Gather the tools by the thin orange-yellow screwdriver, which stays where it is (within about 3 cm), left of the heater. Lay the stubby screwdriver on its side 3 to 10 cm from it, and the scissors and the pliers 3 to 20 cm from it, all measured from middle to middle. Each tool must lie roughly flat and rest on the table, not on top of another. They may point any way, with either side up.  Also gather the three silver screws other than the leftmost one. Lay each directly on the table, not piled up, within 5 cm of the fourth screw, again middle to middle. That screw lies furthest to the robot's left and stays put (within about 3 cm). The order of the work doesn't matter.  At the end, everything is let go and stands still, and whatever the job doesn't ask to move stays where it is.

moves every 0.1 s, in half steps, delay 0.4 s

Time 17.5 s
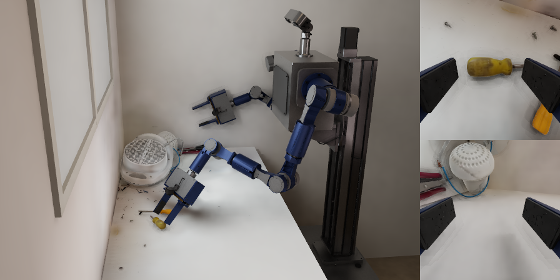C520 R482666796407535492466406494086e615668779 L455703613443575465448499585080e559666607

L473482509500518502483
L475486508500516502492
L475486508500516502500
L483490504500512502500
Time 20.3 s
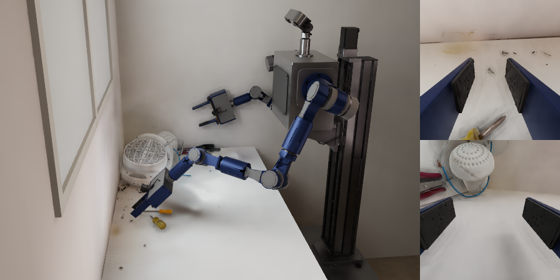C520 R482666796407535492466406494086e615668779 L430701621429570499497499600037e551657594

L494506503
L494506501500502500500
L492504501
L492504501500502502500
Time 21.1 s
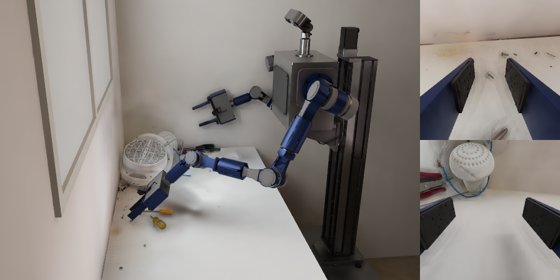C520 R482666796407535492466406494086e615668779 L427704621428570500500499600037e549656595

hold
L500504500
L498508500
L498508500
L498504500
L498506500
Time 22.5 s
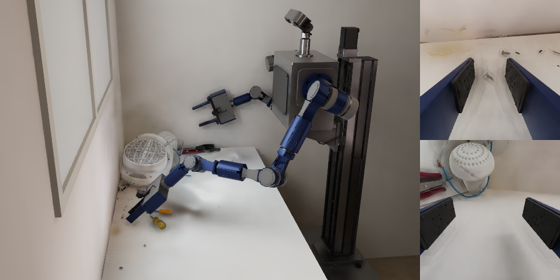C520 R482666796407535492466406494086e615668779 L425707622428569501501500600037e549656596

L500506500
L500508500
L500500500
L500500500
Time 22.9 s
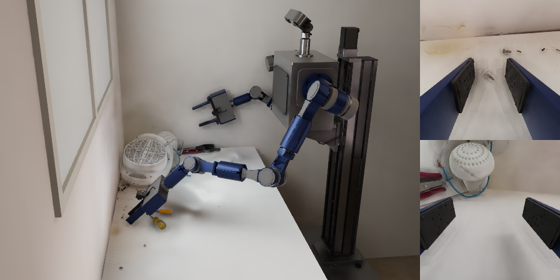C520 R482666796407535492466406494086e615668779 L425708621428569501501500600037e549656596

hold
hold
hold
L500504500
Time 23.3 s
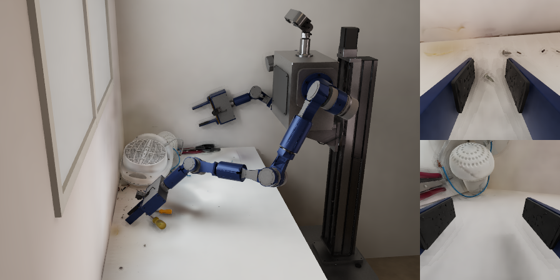C520 R482666796407535492466406494086e615668779 L424709622427569501501500600037e549656596

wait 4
L502500500
L502498500
L500500500500500500494
L500500500500500500494
L500500500500500500488
L500502500500500500488
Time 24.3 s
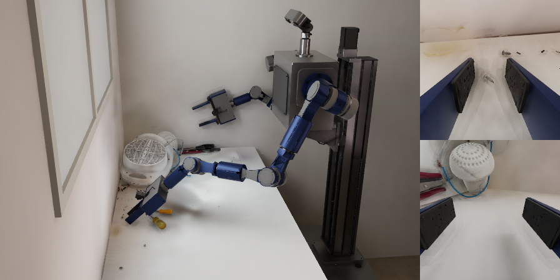C520 R482666796407535492466406494086e615668779 L424709622427569501501499600037e549656597

L500502500500500500488
L500500500500500500488
L500500500500500500490
L502500500500500500492
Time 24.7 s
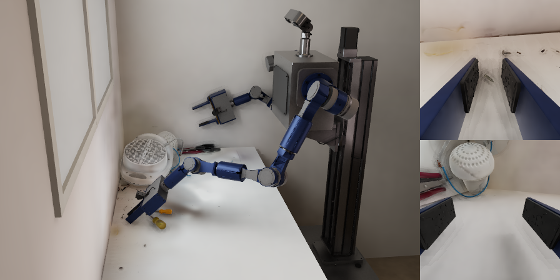C520 R482666796407535492466406494086e615668779 L424709622427569501501500600026e549656597

L500500500500500500493
L500500500500500500495
L500500500500500500495
L500500500500500500495
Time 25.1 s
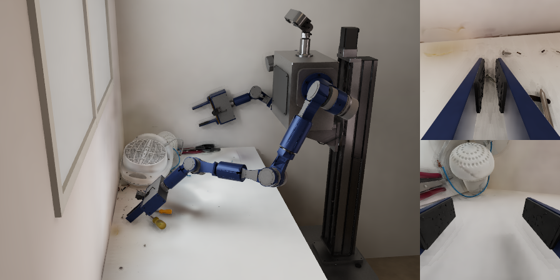C520 R482666796407535492466406494086e615668779 L424709622427569501501500600011e549656597

L500500500500500500495
L502486500500500500504
L504472500
L508464485500484500500
L509462469500468500500
L504478482500480500500
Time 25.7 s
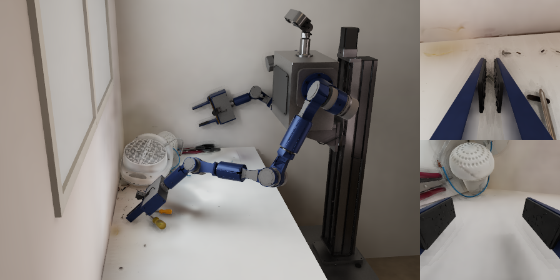C520 R482666796407535492466406494086e615668779 L425708622427569501501499600008e549656597

L500494496
hold
hold
hold
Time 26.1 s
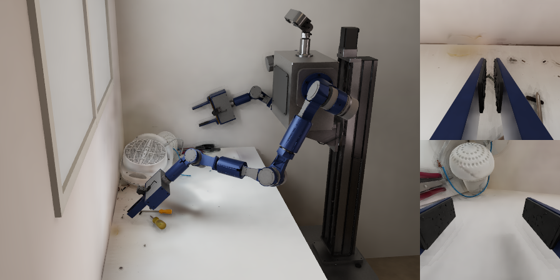C520 R482666796407535492466406494086e615668779 L426702618428569491487499599008e549656598

L515508427500488500500e517506474
L549512294500464498500e550514425
L561506265498460498500e557512415
L534500379498480500500e531504455
L508500477
hold
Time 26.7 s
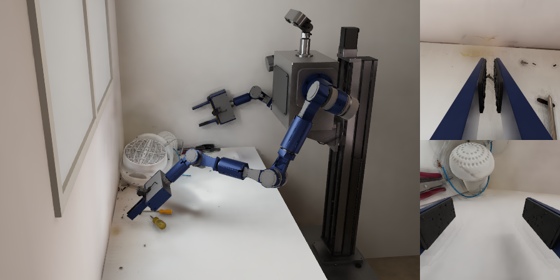C520 R482666796407535492466406494086e615668779 L429702606429569486480499598008e551657595

hold
hold
L500506500
L500514500
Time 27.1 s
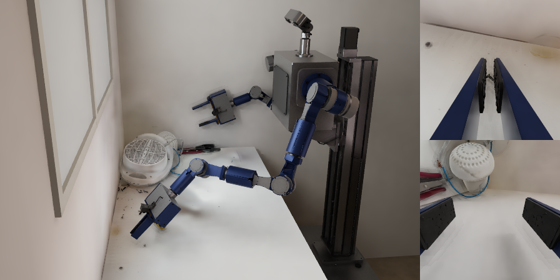C520 R482666796407535492466406494086e615668779 L435703583432570476467500594008e557658586

L500516500
L500516500
L500510500
L500508500
L500510500
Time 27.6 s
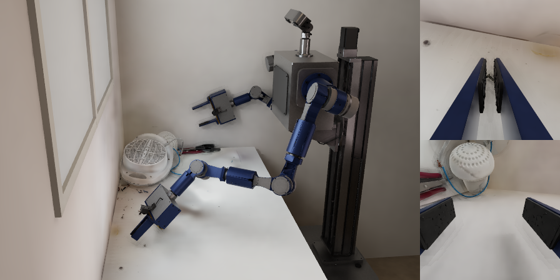C520 R482666796407535492466406494086e615668779 L435704583432570476467500594008e557659586

L500510500
L500506500
L500506500
L500504500500500500519
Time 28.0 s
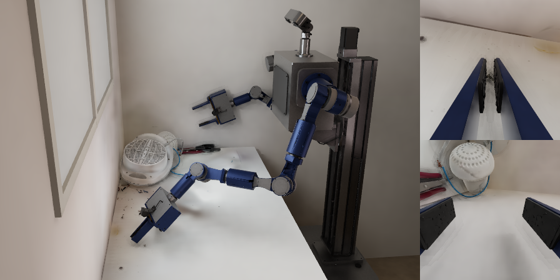C520 R482666796407535492466406494086e615668779 L435707583432570476467500594008e558659587

L500502500500500500519
L500500500500500500508
hold
hold
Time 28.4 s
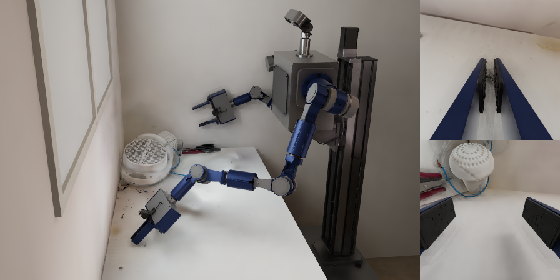C520 R482666796407535492466406494086e615668779 L435708583432570476467500594019e558659587

hold
L500482500
L500462500
L500474500
L500492500
hold
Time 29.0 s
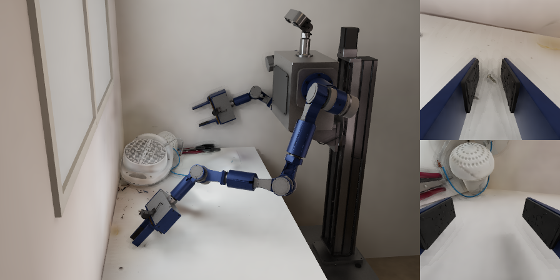C520 R482666796407535492466406494086e615668779 L435708583432570477467499594026e558659587

hold
L503474526
L507450553
L505434567500500500507
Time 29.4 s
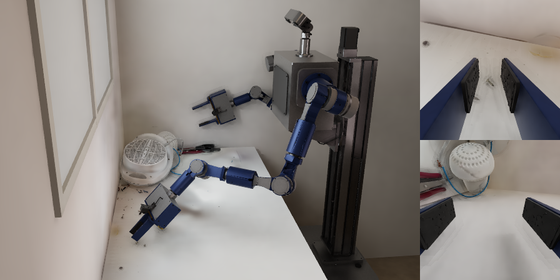C520 R482666796407535492466406494086e615668779 L435704583432569477467499594026e557658587

L506430565500500500507
L506426565
L508428565
L502458538
L499488512
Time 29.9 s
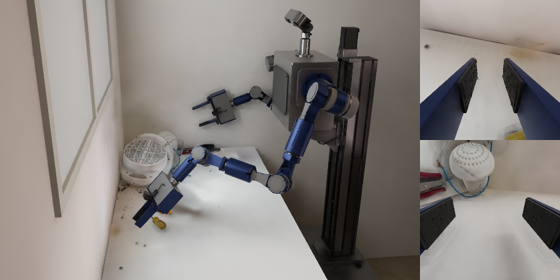C520 R482666796407535492466406494086e615668779 L436694593433570476467500594032e554658590

hold
hold
hold
L500516520e500506516
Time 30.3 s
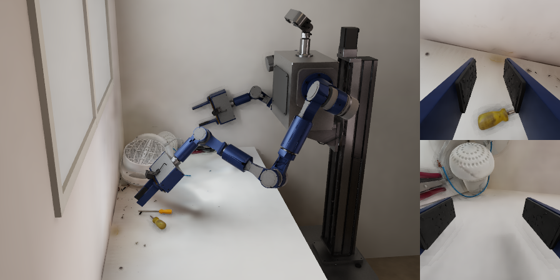C520 R482666796407535492466406494086e615668779 L437682604432570477467499594033e550657596

L504558577500498496500e500516558
L514596648503498494500e503524609
L522598705500502496500e510522642
L530574726500508500500e516510648
L530536704499510506500e518498626
L521512637499508506500e514494582
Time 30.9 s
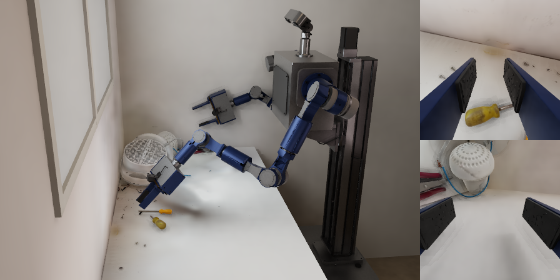C520 R482666796407535492466406494086e615668779 L438690614434571475465500594033e550658604

L508502557e505496535
L503500510
hold
hold
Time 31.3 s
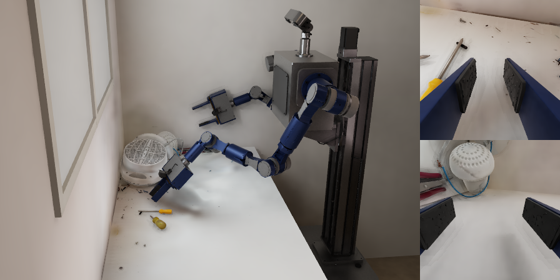C520 R482666796407535492466406494086e615668779 L443703655432570478469500595033e553660629

hold
hold
L498504500
L498508500
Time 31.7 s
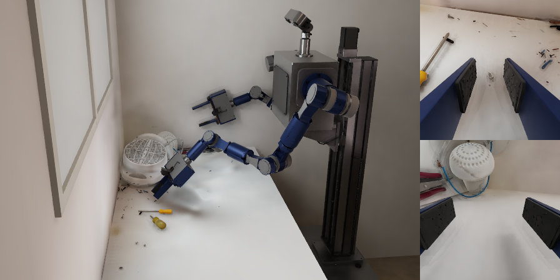C520 R482666796407535492466406494086e615668779 L444703659431569479470499596033e554660633

L498508500
L498506500
L498508500
L498508500
L500508500
L498508500
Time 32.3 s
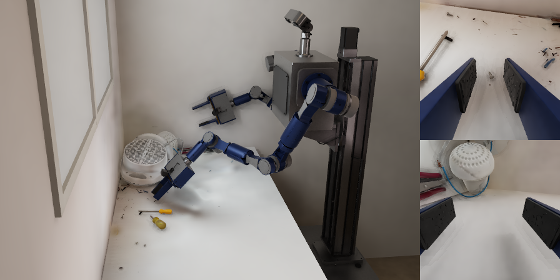C520 R482666796407535492466406494086e615668779 L444705659431570479470500595033e554660633

L498508500
L500508500
L500508500
L500506500
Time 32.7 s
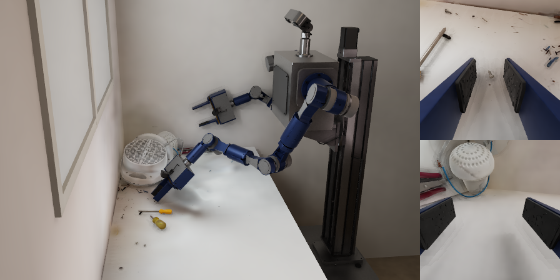C520 R482666796407535492466406494086e615668779 L444707659431570479470500595033e554660633

L500506502
hold
hold
hold
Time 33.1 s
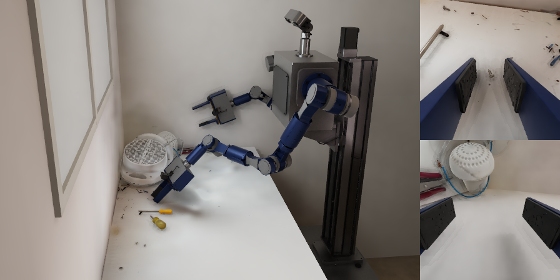C520 R482666796407535492466406494086e615668779 L444708659431569479470500595033e554660633

hold
L498494500
L498490498
L498498498
L494504499
L496504500
L498504500
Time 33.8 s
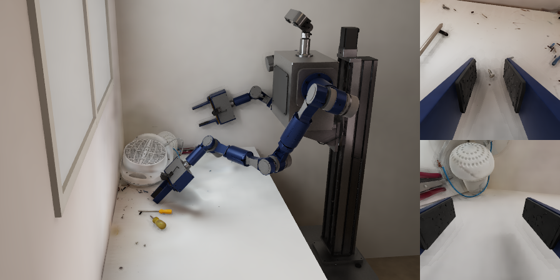C520 R482666796407535492466406494086e615668779 L443708659431569479470500595033e554660633

L500502500500500500494
L500500500500500500494
L500500500500500500488
L500500500500500500488
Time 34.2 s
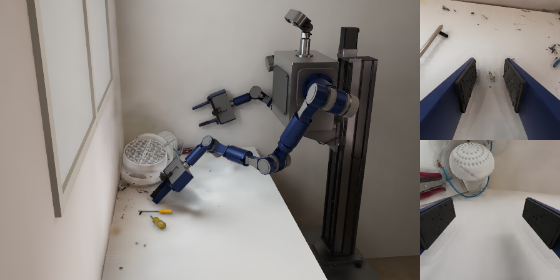C520 R482666796407535492466406494086e615668779 L443709659431569479470500595033e553660633

L500500500500500500488
L500500500500500500490
L500500500500500500492
L500500500500500500494
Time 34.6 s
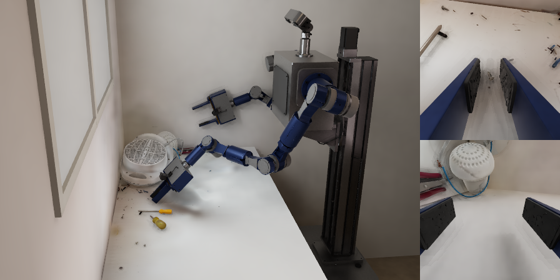C520 R482666796407535492466406494086e615668779 L443709659431569479470500595021e553660633

L500500500500500500495
L500500500500500500495
L500500500500500500495
L500500500500500500495
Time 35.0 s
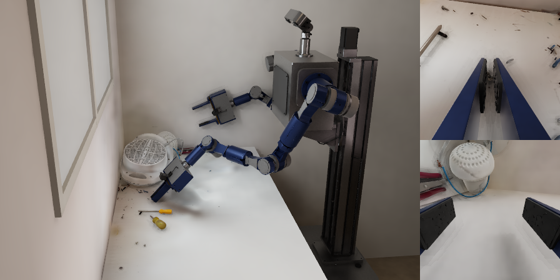C520 R482666796407535492466406494086e615668779 L443709659431569479470500595007e553660633

L502486500500500500504
L504472500
L503466486
L503464472
L502480480
L501496494
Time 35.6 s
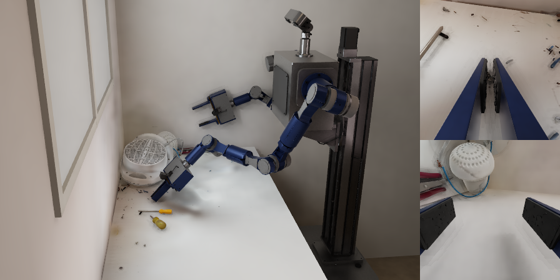C520 R482666796407535492466406494086e615668779 L443707659431569479470499595006e553660632

hold
hold
hold
L498500496500500498500e500498502
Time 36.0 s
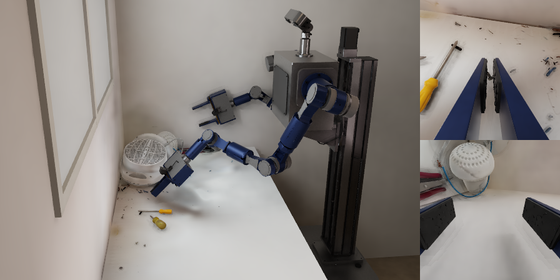C520 R482666796407535492466406494086e615668779 L443701656431569479470499595006e554660630

L494500483502500496500e502500500
L487500465504502496500e504504498
L481500446507502495500e508506497
L481502428507500495500e510506499
L481500412506500497500e514508497
L484500394506500499500e516510498
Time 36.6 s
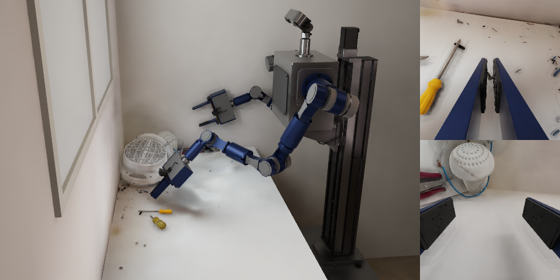C520 R482666796407535492466406494086e615668779 L442701653432571480471499596006e554661630

L490500378e518510500
L499502367502498504500e518510500
L509502364499496506500e520510502
L519506365498494504500e516508504
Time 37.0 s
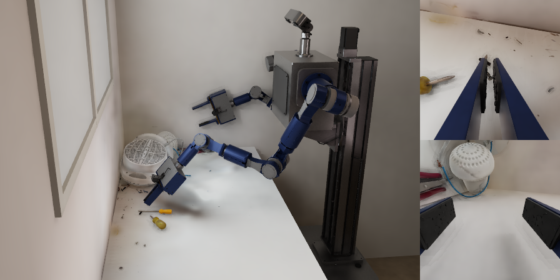C520 R482666796407535492466406494086e615668779 L438701636434574483472497596006e556662630

L526506376496492504500e514504503
L529504392494492503500e512504503
L526504420494494501500e510504503
L517502453e506502503
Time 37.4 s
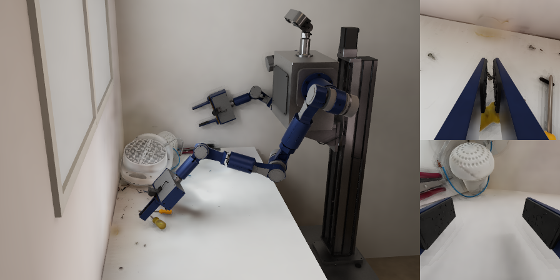C520 R482666796407535492466406494086e615668779 L439702604433572482470496595006e560664630

L506500482e502500500
hold
hold
hold
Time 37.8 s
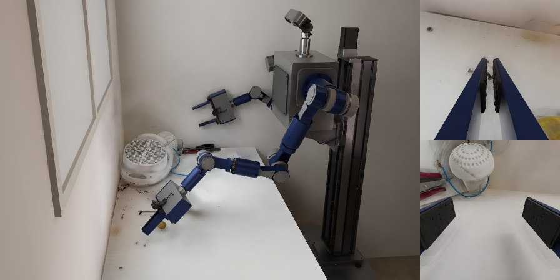C520 R482666796407535492466406494086e615668779 L444703588433570477467500594006e562665630

hold
L500506500
L500514500
L500516500
L500516500
L500510500
